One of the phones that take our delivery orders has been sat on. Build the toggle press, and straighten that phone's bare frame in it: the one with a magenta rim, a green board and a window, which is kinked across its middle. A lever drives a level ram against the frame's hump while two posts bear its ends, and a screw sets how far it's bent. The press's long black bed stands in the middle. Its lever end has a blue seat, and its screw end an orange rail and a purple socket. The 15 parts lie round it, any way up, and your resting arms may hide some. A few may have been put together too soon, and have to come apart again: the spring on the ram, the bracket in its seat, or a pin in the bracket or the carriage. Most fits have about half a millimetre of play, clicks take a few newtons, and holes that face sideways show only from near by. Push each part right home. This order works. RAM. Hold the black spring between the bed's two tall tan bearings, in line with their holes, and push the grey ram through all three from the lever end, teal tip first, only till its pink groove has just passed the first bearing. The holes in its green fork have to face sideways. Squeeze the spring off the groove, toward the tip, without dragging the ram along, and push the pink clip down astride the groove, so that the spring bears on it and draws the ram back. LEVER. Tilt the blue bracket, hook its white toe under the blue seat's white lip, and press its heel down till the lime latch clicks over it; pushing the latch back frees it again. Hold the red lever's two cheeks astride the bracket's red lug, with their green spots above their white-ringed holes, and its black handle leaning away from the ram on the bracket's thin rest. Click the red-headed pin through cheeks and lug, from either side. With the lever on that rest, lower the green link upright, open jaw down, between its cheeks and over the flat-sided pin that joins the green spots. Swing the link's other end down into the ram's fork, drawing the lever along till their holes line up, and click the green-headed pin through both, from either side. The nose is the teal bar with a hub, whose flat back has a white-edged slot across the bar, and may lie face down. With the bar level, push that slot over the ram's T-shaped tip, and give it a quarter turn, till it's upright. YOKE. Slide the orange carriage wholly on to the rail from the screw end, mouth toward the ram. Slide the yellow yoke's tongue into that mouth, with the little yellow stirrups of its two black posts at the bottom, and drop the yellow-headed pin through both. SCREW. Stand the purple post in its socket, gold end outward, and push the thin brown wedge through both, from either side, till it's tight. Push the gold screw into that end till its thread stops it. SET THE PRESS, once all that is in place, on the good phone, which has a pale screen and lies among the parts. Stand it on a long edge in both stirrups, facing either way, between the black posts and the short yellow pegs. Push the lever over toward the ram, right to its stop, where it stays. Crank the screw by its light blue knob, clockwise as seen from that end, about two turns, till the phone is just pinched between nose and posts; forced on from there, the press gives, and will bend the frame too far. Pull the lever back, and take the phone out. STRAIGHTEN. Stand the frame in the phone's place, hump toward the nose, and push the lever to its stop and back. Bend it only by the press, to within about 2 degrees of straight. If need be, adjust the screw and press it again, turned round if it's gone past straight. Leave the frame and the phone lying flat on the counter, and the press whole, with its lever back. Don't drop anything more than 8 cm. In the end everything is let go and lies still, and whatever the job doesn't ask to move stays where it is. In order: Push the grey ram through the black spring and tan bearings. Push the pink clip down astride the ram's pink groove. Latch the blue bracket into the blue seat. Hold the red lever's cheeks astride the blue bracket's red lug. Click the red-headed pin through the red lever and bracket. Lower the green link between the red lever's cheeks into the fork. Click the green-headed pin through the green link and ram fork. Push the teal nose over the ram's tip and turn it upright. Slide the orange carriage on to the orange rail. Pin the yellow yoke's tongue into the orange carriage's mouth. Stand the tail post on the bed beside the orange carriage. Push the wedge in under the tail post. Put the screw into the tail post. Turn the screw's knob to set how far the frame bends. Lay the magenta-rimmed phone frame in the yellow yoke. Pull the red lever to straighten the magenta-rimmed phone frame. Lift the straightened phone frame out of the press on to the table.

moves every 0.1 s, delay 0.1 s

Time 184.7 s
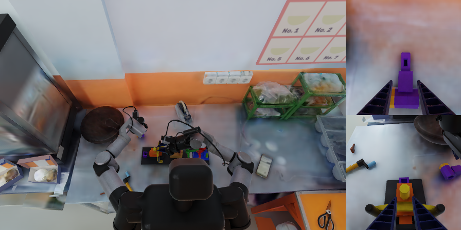C559 R474794370414550501502502600026e589758332 L438817418492587549599499517040e415745328

R542461493478521502500 L503501490
R543460492477522503500 L502501494
R542463493477522504500 L501501497
R542468494477523503500e537483474 L501501499
R542470495477523503500e534481472
